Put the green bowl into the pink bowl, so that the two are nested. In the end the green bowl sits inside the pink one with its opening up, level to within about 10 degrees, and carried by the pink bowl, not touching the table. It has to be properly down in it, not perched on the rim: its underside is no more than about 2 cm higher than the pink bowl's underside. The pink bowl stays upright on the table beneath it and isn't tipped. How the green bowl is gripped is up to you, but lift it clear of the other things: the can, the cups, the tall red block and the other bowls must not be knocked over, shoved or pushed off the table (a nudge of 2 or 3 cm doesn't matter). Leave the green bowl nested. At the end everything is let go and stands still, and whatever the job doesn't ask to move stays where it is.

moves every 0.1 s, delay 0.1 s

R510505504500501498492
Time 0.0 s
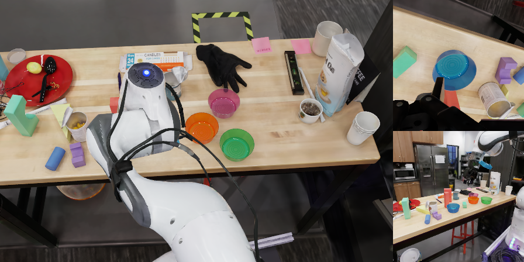C559 R455719371475596511410481460088e520652253

R519510507500501497492
R532516512499502495485
R541520516499502493491
R541520518500502492493
R542520519500502491492
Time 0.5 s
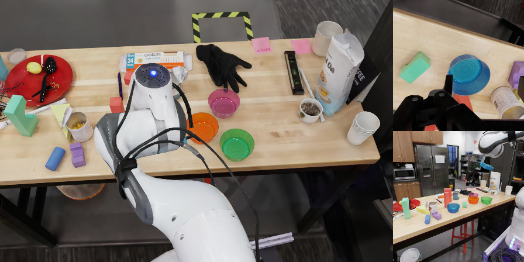C559 R463723373479597510409485463071e519651253

R542521520500502491492
R544522521500502490494
R536518517500501492500
R536518517499501492492
R538519518499501491492
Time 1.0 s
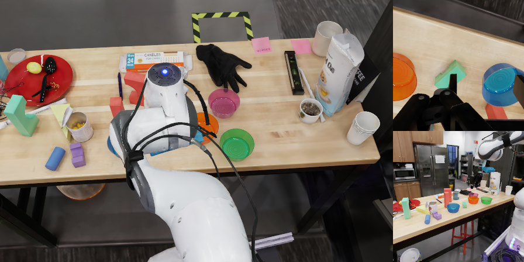C559 R478731378491599510406495467061e515649257

R543520520500502490494
R536517518500501492500
R536519518499501492492
R538520518499501491492
R543523520499502490494
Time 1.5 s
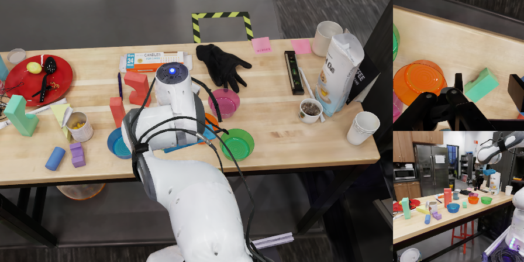C559 R491737383502600509405504470047e511646262

R535519517500501492500
R535522517499502492492
R536524517499502492492
R540527518499502491494
R533523515500502492500
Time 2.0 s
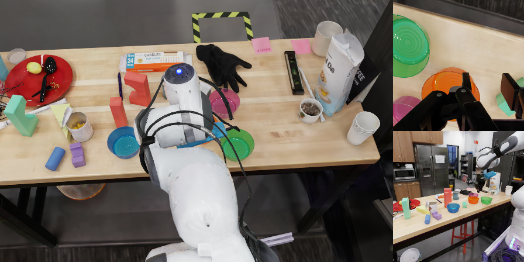C559 R503744388511599507405513472038e508644268

R532526515500502493500
R530527514500503493500
R529528513500503493500
R526527512500503494500
R519520510500503496500
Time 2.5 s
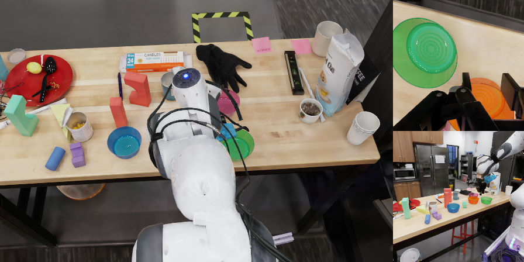C559 R514754392521598506406521474038e506642278

R514517508500502497500
R512515507
R511514507
R510513506
R510512505
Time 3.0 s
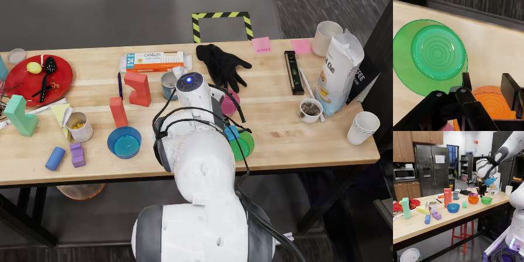C559 R517759393522597505406523474038e505641284

R509511505
R509511505
R509511505
R508509504
R507506503
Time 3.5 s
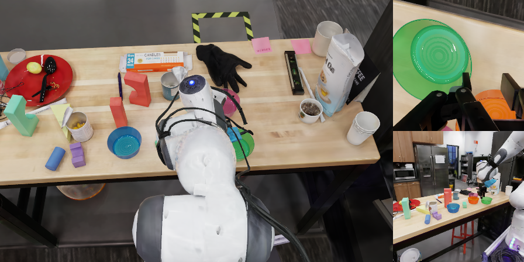C559 R519763394522597505406523474038e505641287

R505504503
R505502503
R505502503
R505502503
R504502502
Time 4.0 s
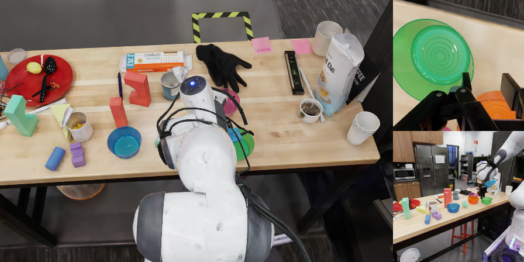C559 R520764394523597505406523475038e505641288

R502501501
hold
hold
hold
R504505501
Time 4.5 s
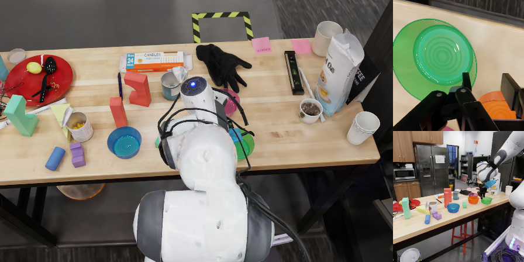C559 R520764395523597506406524476038e505641289

R507510502
R509516502500501499500
R509520502
R507521502
R505519502
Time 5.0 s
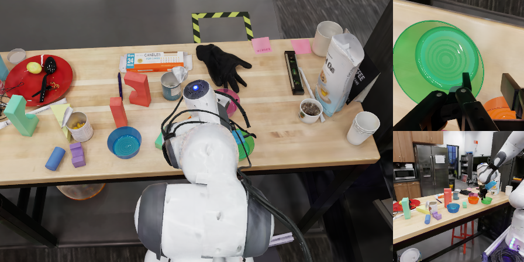C559 R523768395524597506406525476038e506641292

R503514502
R502510502
R501506501500500500461
R501502501500500500461
R501500501501500500465
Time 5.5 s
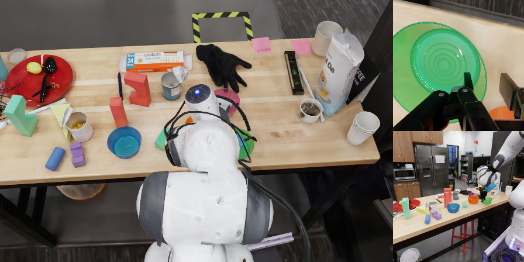C559 R524773395524597505406525476030e506641296

R501499501501500500474
R501500500500500500484
R501500500500500500494
hold
hold
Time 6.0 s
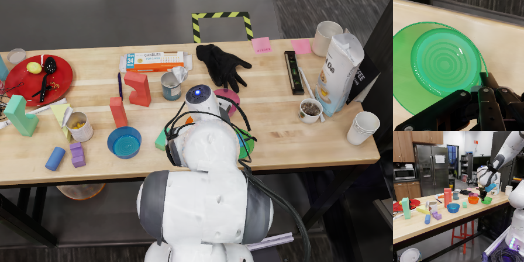C559 R524773396524597506406525477003e506641296

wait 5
R500491499
R499481499
R499466499
R499451499
R498443497
R495441495
R492456494498499502497
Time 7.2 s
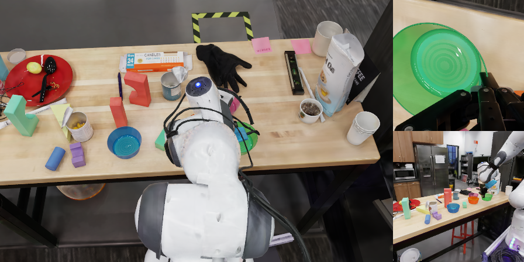C559 R526763397526596508406527478003e506641290

R491472493498499503497
R491486493497498503497
R492493493496498503497
R492496493496499503497
R492495494497499503497
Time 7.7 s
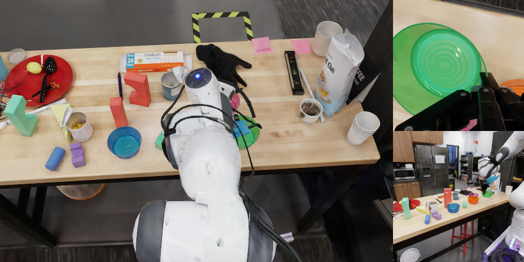C559 R526755397526596508406527478003e506641284

R493494496498499502497
R496494498
R498496499
R500498499
hold
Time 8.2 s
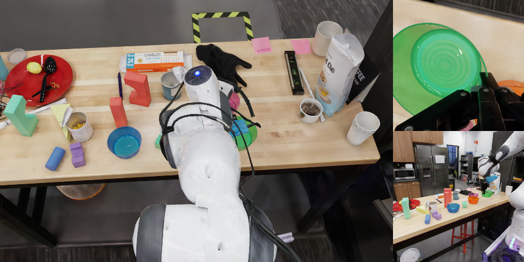C559 R524754395524597506406525476003e506641283

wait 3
R498501510
R496502521
R493502535
R491504547
R491507547
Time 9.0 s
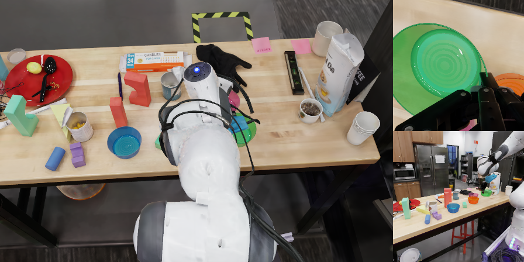C559 R523752401524597508406525476003e506641287

R490509550
R490509553
R489509556498502500497
R491508545
R491509545
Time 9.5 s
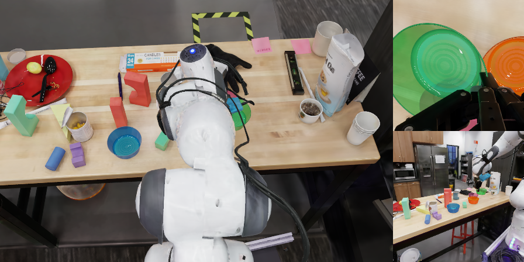C559 R519752417523597507406524475003e505642301

R491510544
R491509543
R491509540
R494509530
R495510526
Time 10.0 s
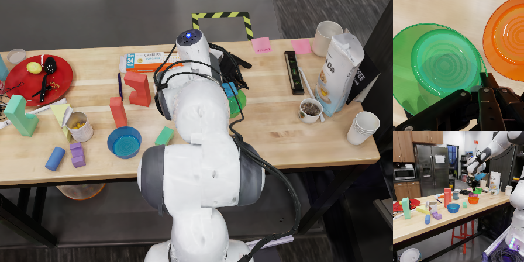C559 R517753429523597507406524474002e504644313

R495510522
R495509521
R495509519
R495509518
R496509517
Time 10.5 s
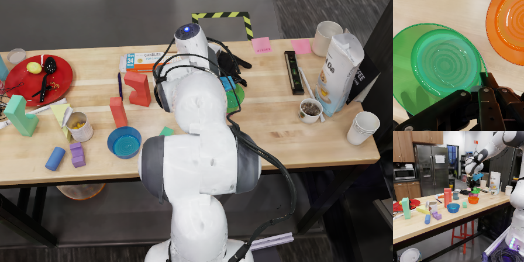C559 R516754434523597506406524474002e504646318

R496509516
R496509516
R496508513
R496508510
R497507508
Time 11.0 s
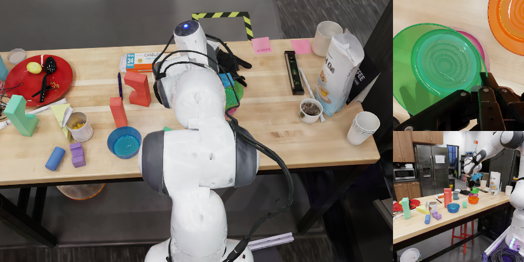C559 R515755437523597506407524474002e504647322

R497507506
R498507506
R498507505
R498506505
R499504504
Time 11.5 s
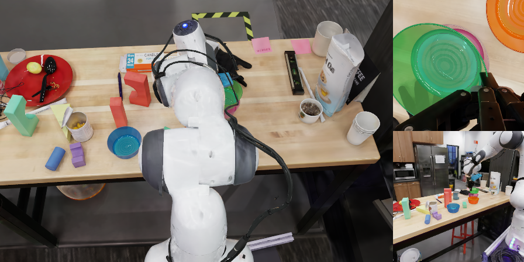C559 R515756438523597506406524475002e503648323

R501502503
R502500501
R502499500
R502499499
R501499499
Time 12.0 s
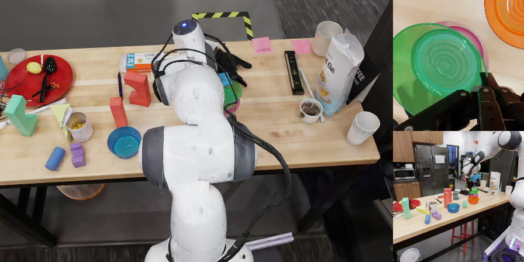C559 R514757439523597505406524477002e503649325

R501499499
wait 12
R501502499
R501505499
R501508500
R501511500500498500498
R500513501
R500515503
R500516505
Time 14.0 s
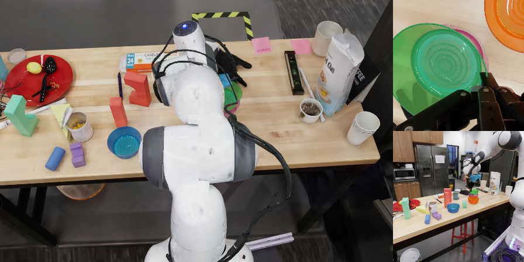C559 R515758438523597504406524476002e503649325

R500515506
R500516507
R500516508
R500517508
R500518508
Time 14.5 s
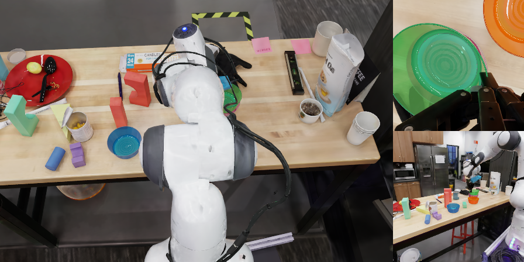C559 R515761438524597503406524476002e503649326

R500519508
R500519507
R500519507
R501518507
R501517507
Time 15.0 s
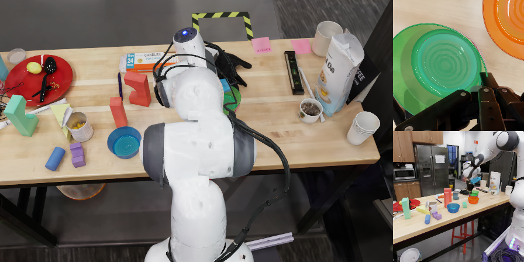C559 R515765438523597503406524475002e503650328

R501516507
R500515507
R500515507
R500515507
R500515506
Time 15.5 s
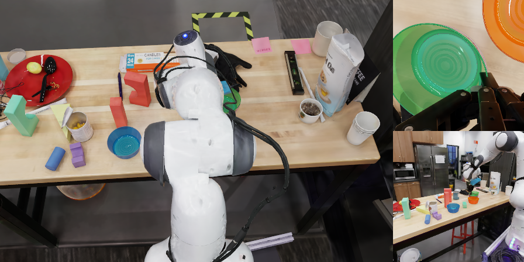C559 R515767438523597503406523474002e503651329

R500515506
R501515506503501500497
R501515507503501500498
R501515507503501500497
R500500500500500500498
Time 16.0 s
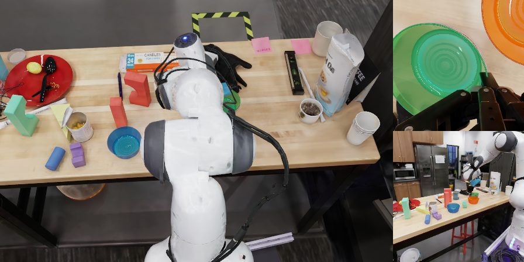C559 R515769438523597504406523474002e503651330

hold
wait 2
R500500500500500500522
R500500500500500500522
R500500500500500500520
R500501500500500500511
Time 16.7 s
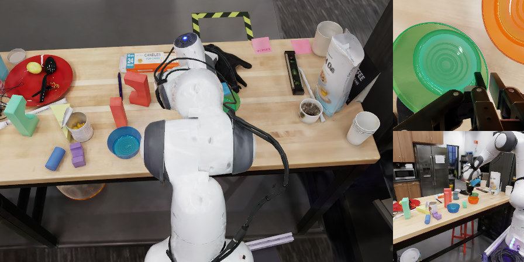C559 R515769438523597504406523474018e503651330

hold
hold
hold
hold
hold
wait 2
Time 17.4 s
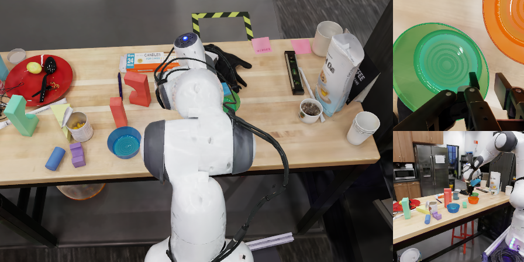C559 R515769438523597504406524474025e503651329

hold
R497490499
R495480499
R491462498500500500515
R487446498500500500515
R486442498500500501540
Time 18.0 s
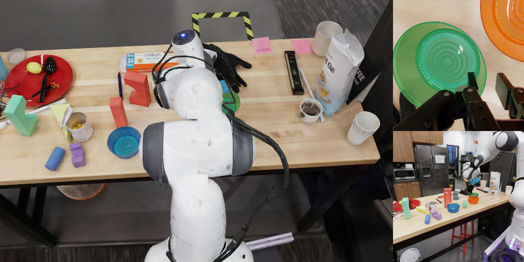C559 R514765438524597504407524474032e503650328

R485445497500500501540
R489464497500500502540
R492481498499500502540
R495495499499500503532
R496500501499500503523
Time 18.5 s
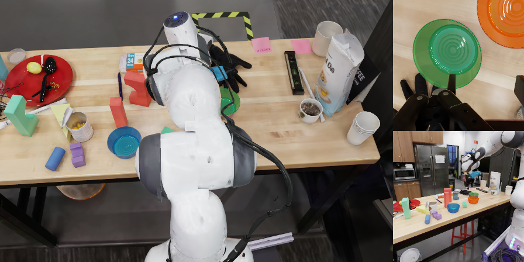C559 R511749437525597504407526474070e502647320

R496501502499500502514
R496501502
R497501502
R498500503
R499500503
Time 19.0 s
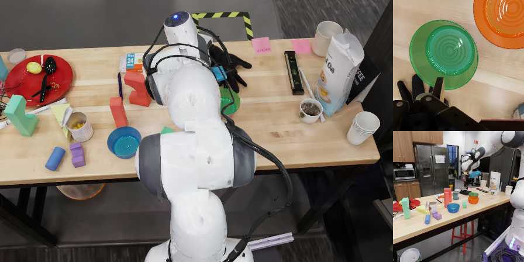C559 R510749436524597504406524474088e502647320

R501501503
R501501502
R501502502
R500501501
hold
